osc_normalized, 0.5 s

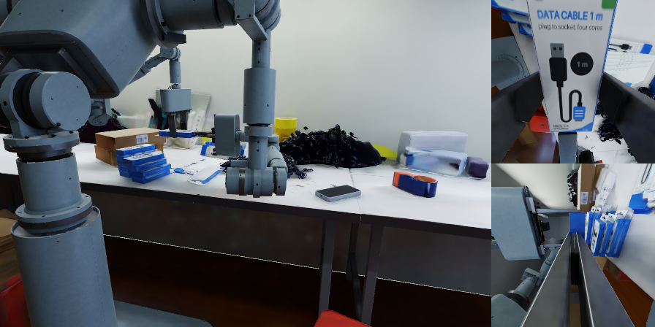R 397 -55 191, 16 99 -2, -2 -2 -100, 0. L 417 37 186, 0 0 -100, 99 -16 0, 62. Camera -647 -542 382, 93 26 -26, 27 -96 0

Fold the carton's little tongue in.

[-0.021, -0.057, 0.005, 0.000, 0.000, 0.000, 1.00, 0.000, 0.000, 0.000, 0.000, 0.000, 0.000, -0.09]
